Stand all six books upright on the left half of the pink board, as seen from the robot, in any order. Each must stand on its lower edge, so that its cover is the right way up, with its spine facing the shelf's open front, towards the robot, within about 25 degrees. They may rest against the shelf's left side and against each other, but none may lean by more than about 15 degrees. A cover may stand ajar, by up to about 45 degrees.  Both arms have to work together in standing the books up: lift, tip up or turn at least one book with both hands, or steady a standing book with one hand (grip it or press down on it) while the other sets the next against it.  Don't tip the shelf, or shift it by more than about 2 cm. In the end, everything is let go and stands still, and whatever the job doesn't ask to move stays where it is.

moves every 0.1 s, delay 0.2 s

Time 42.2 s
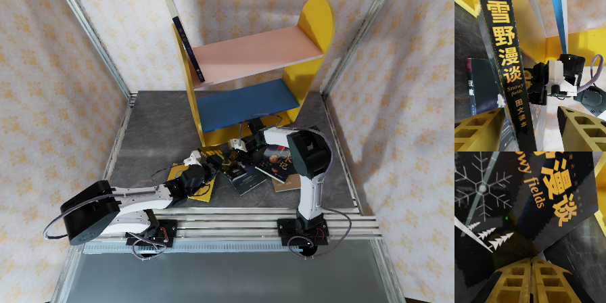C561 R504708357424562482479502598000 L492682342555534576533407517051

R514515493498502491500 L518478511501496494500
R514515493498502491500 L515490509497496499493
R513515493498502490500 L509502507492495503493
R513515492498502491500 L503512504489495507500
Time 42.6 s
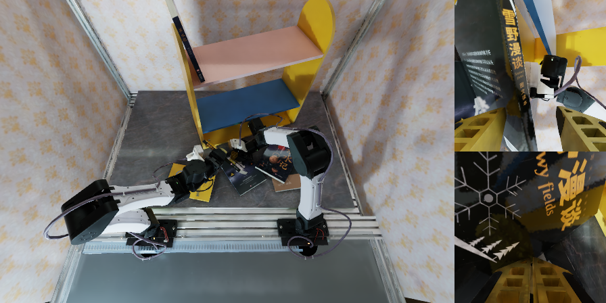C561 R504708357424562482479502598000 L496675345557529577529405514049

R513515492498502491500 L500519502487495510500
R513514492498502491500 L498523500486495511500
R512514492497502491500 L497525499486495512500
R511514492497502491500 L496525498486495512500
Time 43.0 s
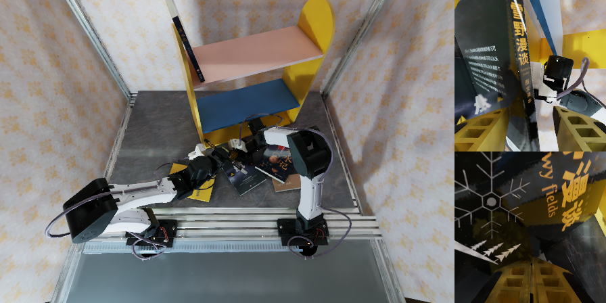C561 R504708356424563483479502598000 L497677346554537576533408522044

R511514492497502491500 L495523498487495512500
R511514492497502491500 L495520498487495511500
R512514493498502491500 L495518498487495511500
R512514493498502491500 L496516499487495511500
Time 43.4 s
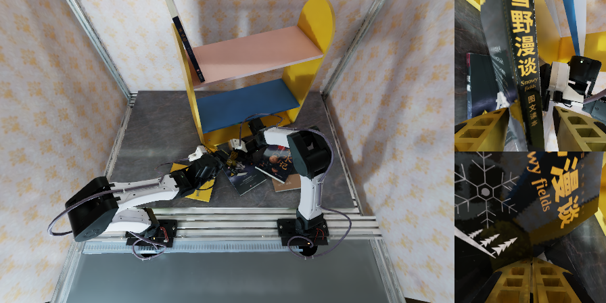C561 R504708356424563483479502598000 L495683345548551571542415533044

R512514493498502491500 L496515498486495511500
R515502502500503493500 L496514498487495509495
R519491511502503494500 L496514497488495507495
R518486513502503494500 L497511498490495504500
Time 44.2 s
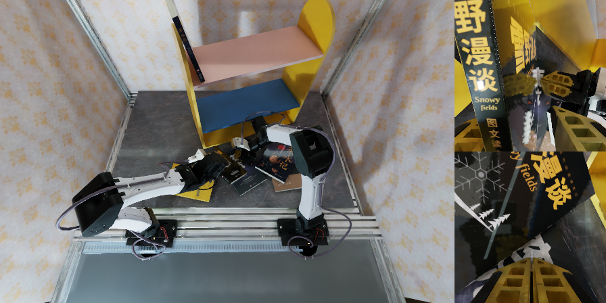C561 R510708359428567484482505598000 L492691342535570562552431550039

R508478513503499502500 L504497504
R503486506 L505497502499499500462
R500489504 L502500501499499500462
R499490505 L500501500499499500484
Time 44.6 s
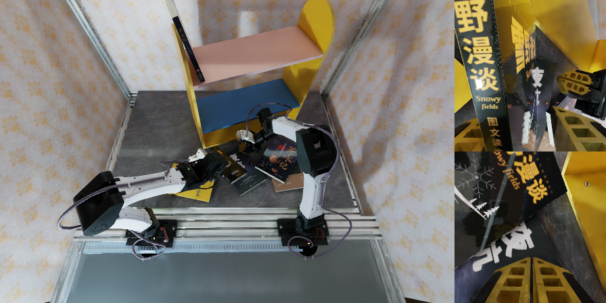C561 R514702364429569486483503598000 L493691342534571561551431551028

R498490507502500502500 L498502500500500501488
R498490508503500502500 L499502499500501501488
R498490507503500503500 L499502499500501501488
R499494505 L500497501
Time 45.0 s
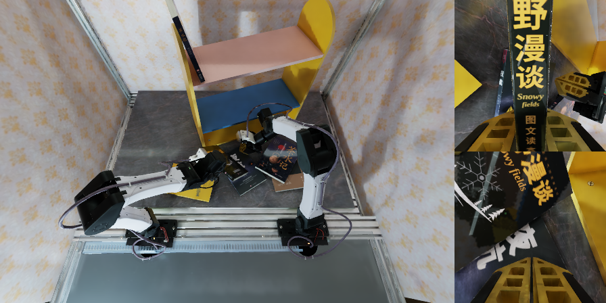C561 R515702364429569485482503598000 L493690343534571561550431552013

R499496502 L501494502
R498496502 L502491502
R498496501 L502491502
R498496501 L502489503
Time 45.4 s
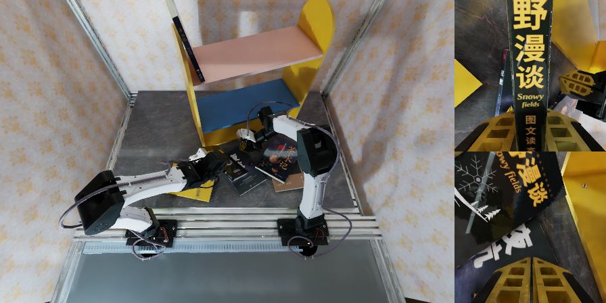C561 R515701365429569486482502598000 L493690342534572560551432553013

R498496501 L502486503
R498497501 L502484504
R499497501 L503481504503500498490
R499498501 L503482505503500498490
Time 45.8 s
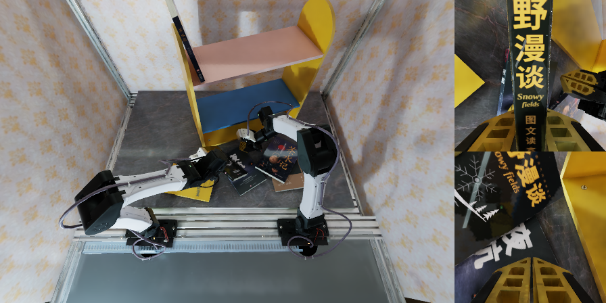C561 R515700365428568486482501598000 L493690342532574559552434554013

R499498501 L504483505504500497490
R499499501 L504484505504500497490
R500499501 L504485505505500496490
R500499501 L504484506505500496490
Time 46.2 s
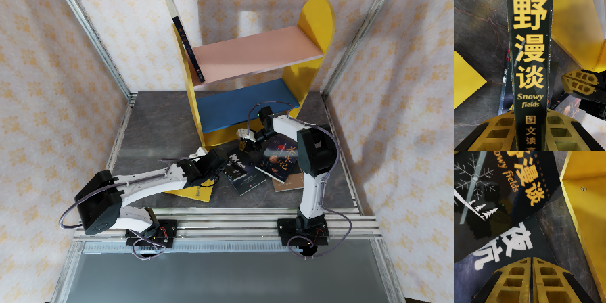C561 R514700365427567486482502598000 L493689342531575558554436555013

L505484506505500496490
L505484506505500496490
L505485506505500496490
L504486505504499496490
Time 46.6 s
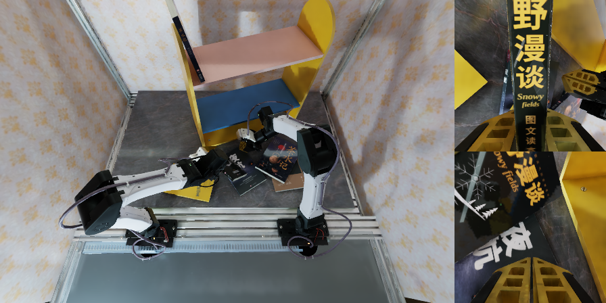C561 R514700365427567486482501598000 L493689342531575558554436554013

L503488505504499496490
L503490504503499496490
L502493504503499497490
L501497503
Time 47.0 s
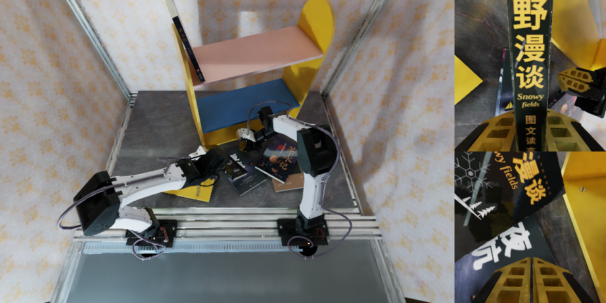C561 R514700365427567486482501598000 L493687342533574559553434553013

L499500502
L499501501
L498502500
L498502500
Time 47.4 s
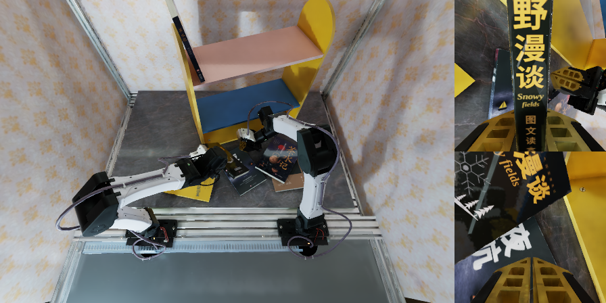C561 R514700365427567486482501598000 L494685343535572561551431552013

L498502499
L498502499
L499503499
L499503499
L499502499
L499502499
L499502499
L499502499
R503495499499504499500 L499496498502502502490
R506491497499508498500 L500489497505505504490
R518487491499513497500 L502477493510508506490
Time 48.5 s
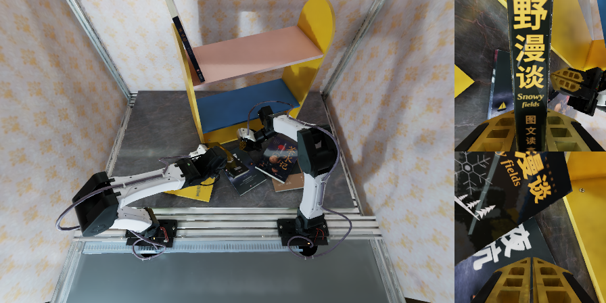C561 R514700365427567486482500598000 L494685343534571561551431551013

R529487486498517497500 L504468489514510508490
R531492488498516496500 L506469487513511509490
R533498489498515495500 L506466484513510510490
R534503488498513495500 L506464484513509511490
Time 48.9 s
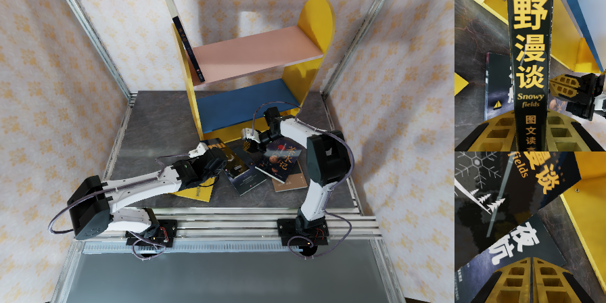C561 R520693361426567494492501600000 L495678342537566566555428541013

R535506485498512495500 L506462482514509511490
R535506485498512495500 L506459483514508512490
R534505485498511495500 L505458484514507512490
R534506484498510496500 L505458484515506513490
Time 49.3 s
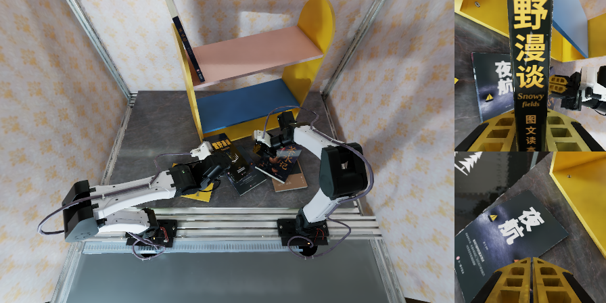C561 R530691356427568503506501600000 L499667336540558570563426525013

R525508488497507496500 L501470488511504511490
R525510486497506496500 L499470490511503512490
R527511482496505496500 L499467492512503513490
R533511477496507495500 L503459489514504513490
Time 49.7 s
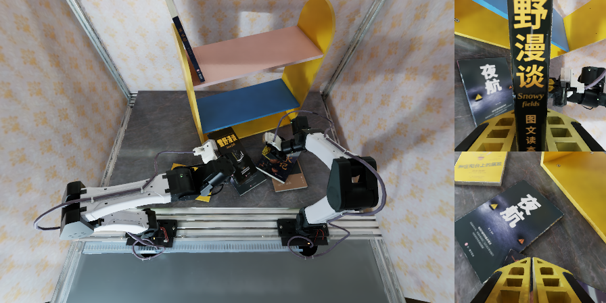C561 R539690353428568513516499599000 L503655332543551575568428511013

R526509480496505496500 L502468491512503511490
R524510478495504496500 L501469495512503512490
R526512476494505496500 L500471498513502515490
R532513473493506496500 L503462498514503515490
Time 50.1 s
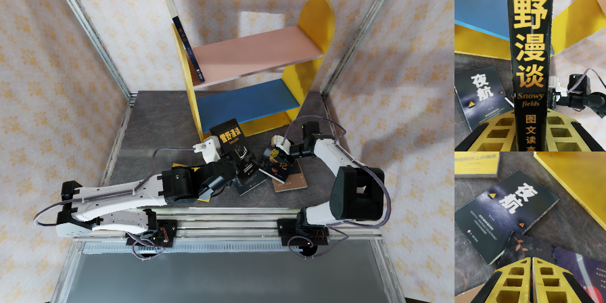C561 R548689350430569519524497597000 L505642328544543579571430499013

R524512476494504497500 L504471498512502513490
R523512476494504497500 L505475502512502515490
R524514473493505497500 L505478505512502517490
R529514471493507497500 L507470506514502518490
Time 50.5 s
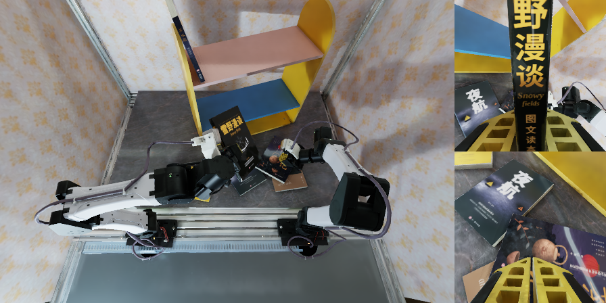C561 R557690346433570525532496595000 L505629328544534583574433489013

R521512475493504498500 L506476505511502515490
R519514475493505498500 L504475509512502514490
R520516473492506498500 L505475512512502515490
R525518471492510498500 L507469516514502515490
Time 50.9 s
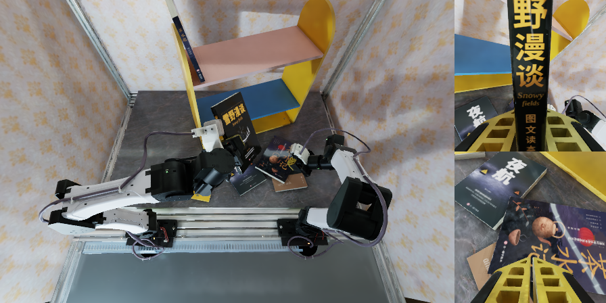C561 R566691342437571531540495591000 L505618329543527586578441480013

R518515475492507498500 L508473515512501512490
R509515480492505499500 L507472518512500510490
R503514483492504500500 L507470521513501510490
R502516484492506500500 L508464525515501510490
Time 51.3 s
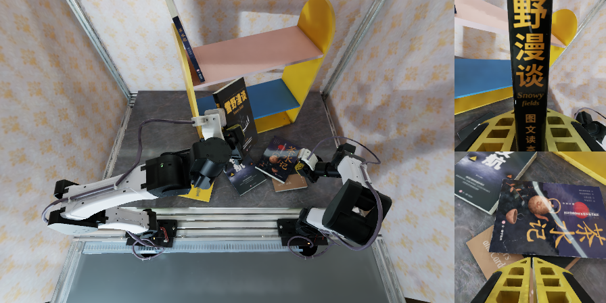C561 R574694338442572538550495586000 L505609333542521588583452472013

R502513487493505499500 L509470520512502508490
R501511491494503499500 L511469519513503507490
R502509494495502499500 L513468521513504508490
R502509495495502500500 L513465527515504508490
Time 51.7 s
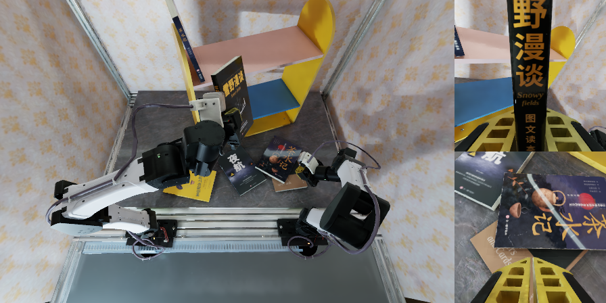C561 R574695335443573538553497585000 L502599339537513592588463470013

R501509494494502500500 L515472520512505506490
R501509494494501500500 L515472518513506506490
R500508494495501500500 L517473517513507507490
R500507496496501500500 L517472519514507507490
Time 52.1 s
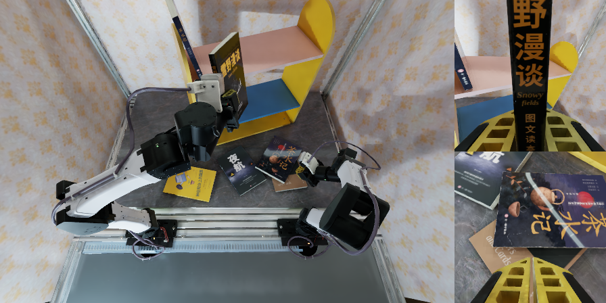C561 R575696335444573539554497584000 L500590347533504594591472470013

R499505497496500501500 L517474518513506506490
R500503499 L519481510510507504490
L520482507510507503490
L519483506510507503490
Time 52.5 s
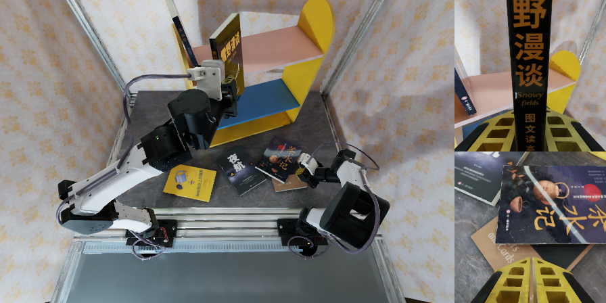C561 R575698333444575536555500584000 L499584352532497595593481468013

R500497501 L518483508510506503490
R500497501 L517484508510506503490
R500497501 L518485507509506503490
R500497501 L518485506509507502490
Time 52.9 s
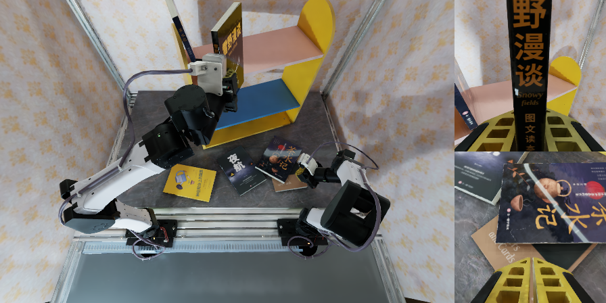C561 R575698333444575535555501584000 L499580354532491594594487468013

R500498501 L518486506509507502490
R500498501 L518487505508507502490
R500498501 L518490504507507501490
R500498500 L519493502505507501490
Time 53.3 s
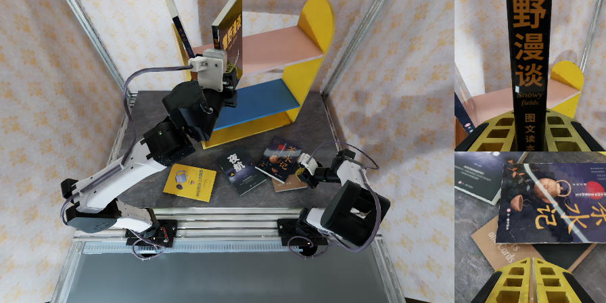C561 R575698333444575536555501584000 L499577356531487594594491468013

L520495502504507501490
L520497502503507501490
L520497502503508501490
L520497502503508500490
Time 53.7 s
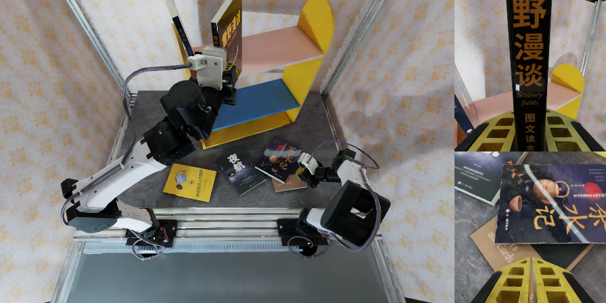C561 R575698333444575536555501584000 L499576356531485594594492468013

L517497501503507500490
L511497500502505500490
L505495498502503500490
L501494498
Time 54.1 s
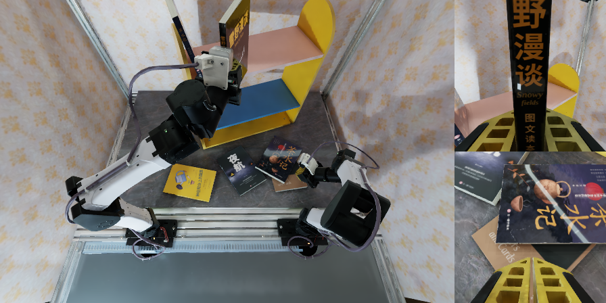C561 R575698333444575535554501584000 L503576357535484592593494464013

L499496499
hold
hold
L499502501
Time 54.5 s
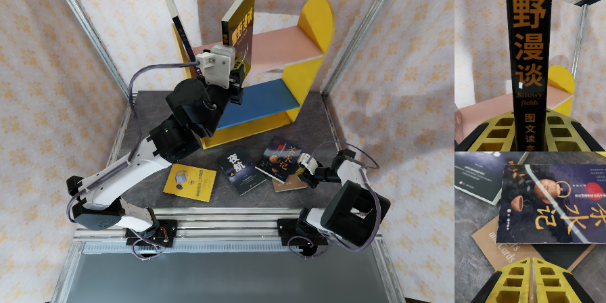C561 R575698333444575535554501584000 L504575356537482591592494461013

L499502501
L499502501
L499502500
L499502500
L499502500
L499502500
L499502500
L499502500
L499502500
L499502500
hold
L495503507499495500490
L491503513498491500490
L488503519498487500490
L486503523498484500490
L486504522498483500490
L484504520499482500490
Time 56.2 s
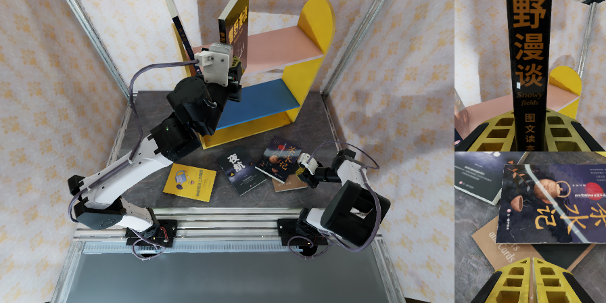C561 R575698333444575535554501584000 L502575359531483593594494467013

L482502518500482499490
L481501517501482498490
L480501516501482498490
L479502516501481498490
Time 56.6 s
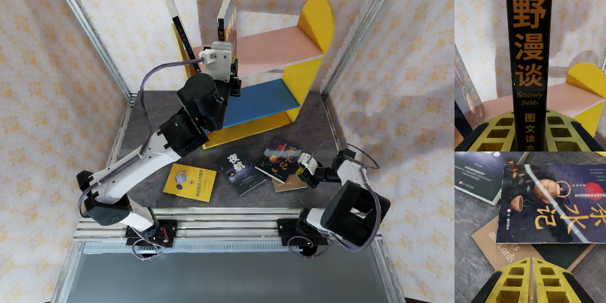C561 R575698333444575535554501584000 L498578365516485598598496483013

L479504516501481498490
L480507516500481498490
L481508514500482499490
L482510512500483500490
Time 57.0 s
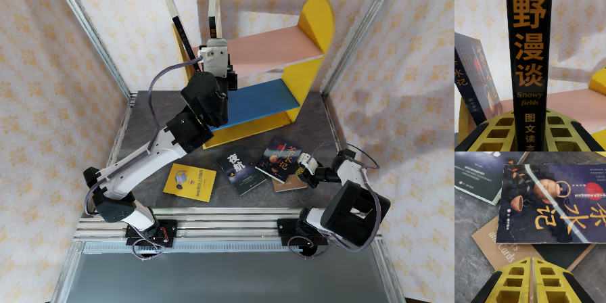C561 R575698333444575535554501584000 L492579370498484599600494501013

L484512511499484500490
L485515511499484501490
L482521509497483502490
L478526508496483504490
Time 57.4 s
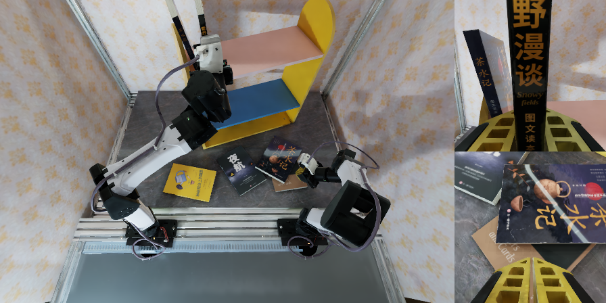C561 R575698333444575535554501584000 L485579372481482597598490518013

L484526506496488504490
L491522505497492504490
L494518504496495505490
L495518504495496505490
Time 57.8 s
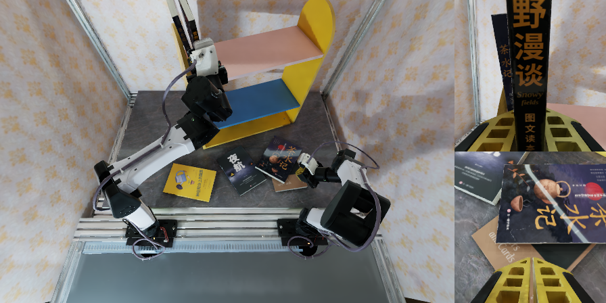C561 R575698333444575535554501584000 L479583374468482593595488530013

L495519503495496505490
L494520503496496503490
L494517502497497501490
L494513501498499498490
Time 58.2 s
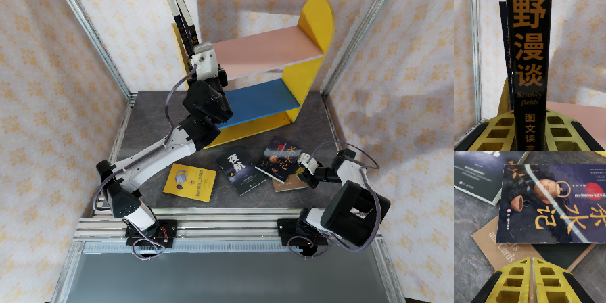C561 R575698333444575535554501584000 L479586374466482592594487532013

L496510501
L497511502498501498490
L498511502
L498511502
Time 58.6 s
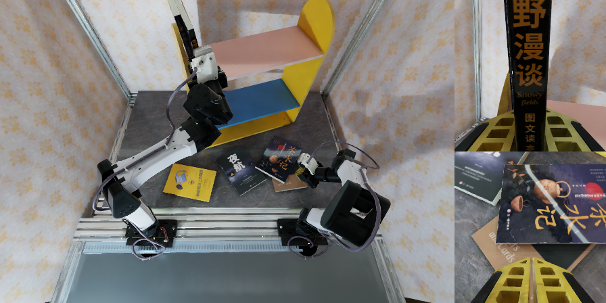C561 R575698333444575535554501584000 L479587374465482592594486532013

L498510502497500501532
L497510502497499501532
L497510502496499502524
L499511502496500503500
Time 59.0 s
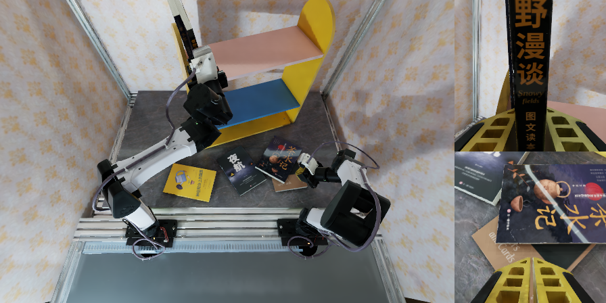C561 R575698333444575535554501584000 L479587374466482592593482531031

L500511501496500503500
L501511502495500504500
L504509496494501505500
L507507490493503505500
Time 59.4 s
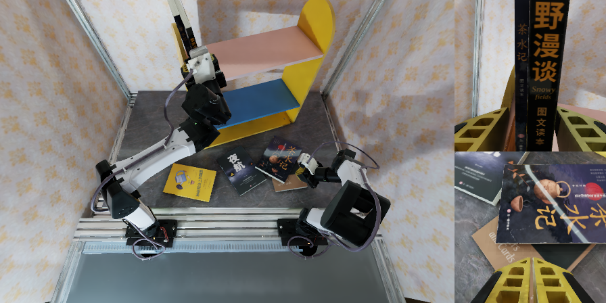C561 R575698333444575535554501584000 L477587374465482592593480532044

L511510481491506503500
L515514475490508501500
L520523472489509501500
L521530476489508502500
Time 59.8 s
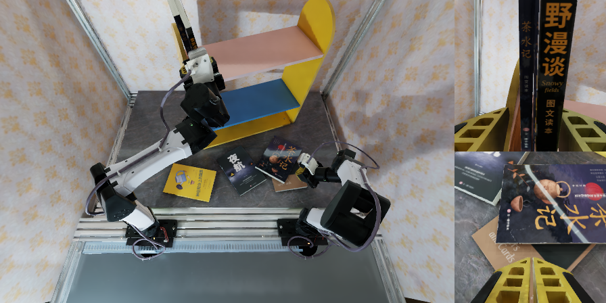C561 R575698333444575535554501584000 L477588371467486593593481530044

L519531483490506504500
L517531488491505504500
L514528491493504504500
L511524491494504503500
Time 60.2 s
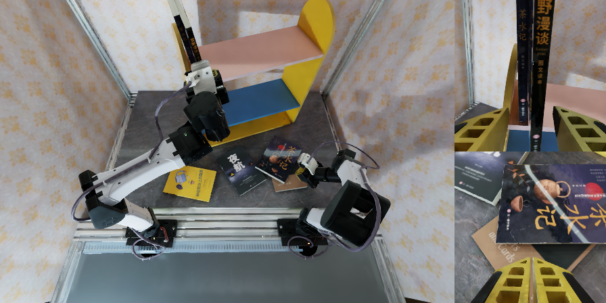C561 R575698333444575535554501584000 L482592363475493597595481523044

L509519492495503503500
L508514493496503502500
L507512494497502502500
L508513495497502503500
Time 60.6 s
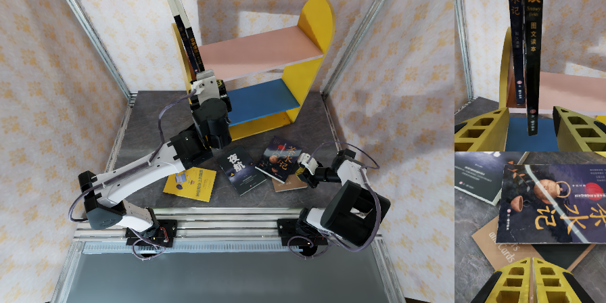C561 R575698333444575535554501584000 L484598361478497598596483521044

L508514496497502503500
L508514496497502503500
L508512496498502503500
L507510496498502503464
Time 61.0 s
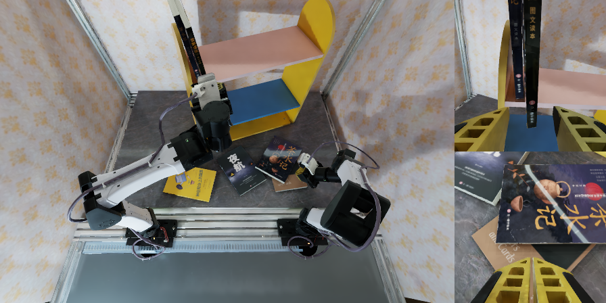C561 R575698333444575535554501584000 L485600361479499598596482520044

L506506496499502503464
L505503496499501502482
L505502496
L505502496
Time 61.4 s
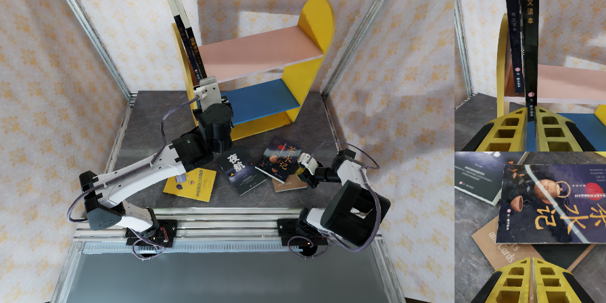C561 R575698333444575535554501584000 L485603361479500598597484520006

L504502497
L502502499
hold
hold
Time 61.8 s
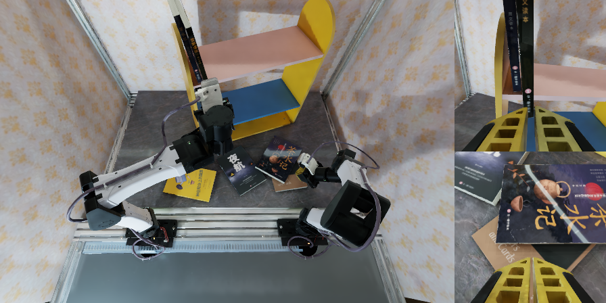C561 R575698333444575535554501584000 L486603360481500598597484519005

hold
hold
hold
hold
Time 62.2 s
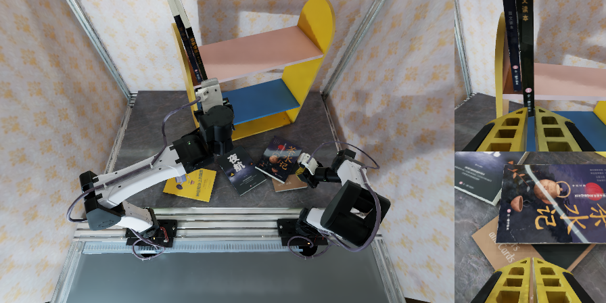C561 R575698333444575535554501584000 L486603360480500598597485519005

L499501505500498500500
L496503510501496499500
L495502515501495499500
L495502519501494499500
L494502527501492499500
L493499530501491498500
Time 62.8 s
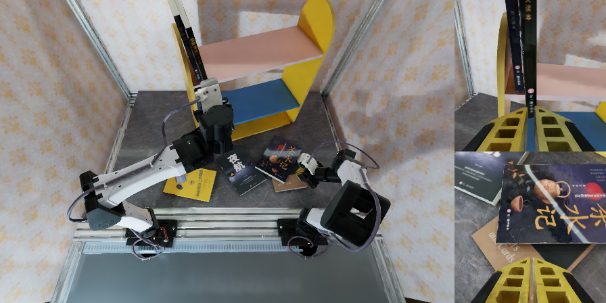C561 R575698333444575535554501584000 L485604361478500598597486521005

L494495524502493497500
L493495522502494498500
L493497521502494498500
L494497522502494498500
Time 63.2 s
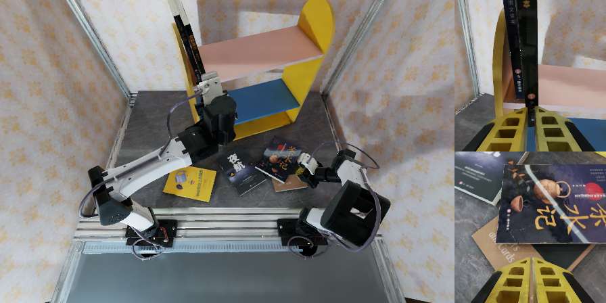C561 R575698333444575535554501584000 L484604367472500596595487528005

L496498519502495498500
L496498517502496498500
L496497516502496498500
L496496517502496498500
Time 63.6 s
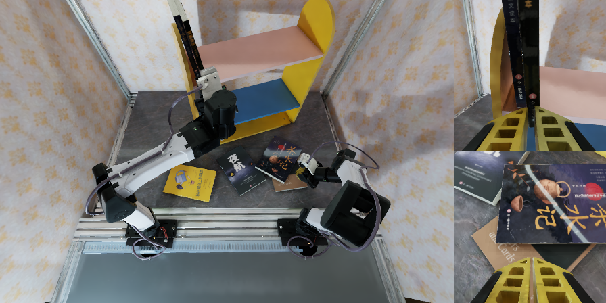C561 R575698333444575535554501584000 L482605371468500595594487532005

L496497517502496498500
L496498517502496498500
L496498516502496498500
L497498514502497498500
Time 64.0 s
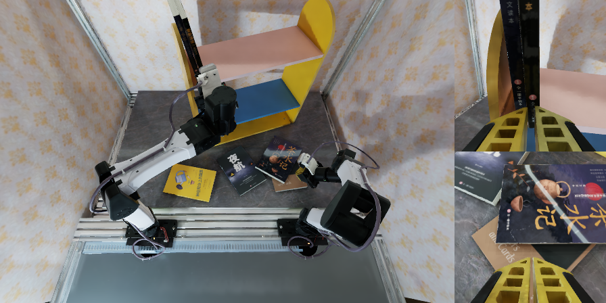C561 R575698333444575535554501584000 L481604374465500594593487534005

L498498512501497498500
L498498510501498498500
L498499509
L498501508
